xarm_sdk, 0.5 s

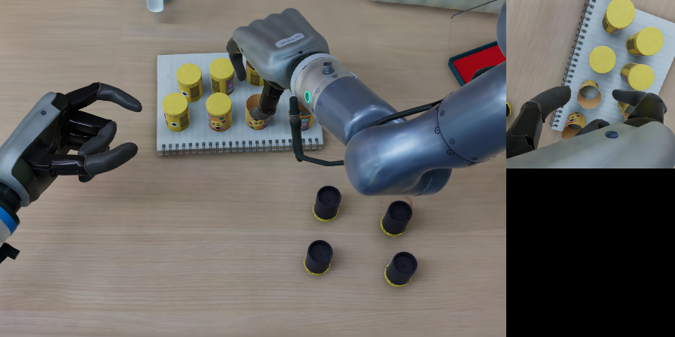R 445 -1 79, -8 21 -97, 93 36 0, 43, tips 16 50 143, 12 128 146, 1 82 87, -17 76 79, -36 79 73. L 334 116 204, 12 -93 35, 96 2 -29, 49, tips 12 44 143, 14 129 145, 21 79 98, 37 78 84, 54 84 80. Camera -8 2 879, 41 -1 -91, 0 -100 1
right.set_servo_cartesian([444.6, -1.4, 79.5, -180.0, -13.0, 111.0])
right.set_gripper_position(383)
right.move_thumb(15.7, 49.6, 143.1)
right.move_index(12.4, 128.2, 145.6)
right.move_middle(1.5, 82.1, 86.7)
right.move_ring(-17.3, 75.6, 79.1)
right.move_little(-35.6, 78.6, 72.6)
left.set_servo_cartesian([334.0, 116.5, 204.2, -39.7, 62.8, -125.5])
left.set_gripper_position(435)
left.move_thumb(12.0, 44.1, 143.3)
left.move_index(13.5, 128.6, 144.8)
left.move_middle(21.3, 78.9, 97.8)
left.move_ring(37.1, 77.8, 83.9)
left.move_little(53.8, 83.8, 80.5)

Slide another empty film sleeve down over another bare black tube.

right.set_servo_cartesian([446.4, -12.6, 69.8, -179.7, -13.7, 110.9])
right.set_gripper_position(454)
right.move_thumb(15.7, 50.3, 143.3)
right.move_index(12.4, 127.9, 145.5)
left.set_servo_cartesian([334.0, 116.4, 204.1, -39.7, 62.8, -125.5])
left.set_gripper_position(494)
left.move_thumb(12.0, 44.6, 143.4)
left.move_index(13.6, 128.3, 144.8)
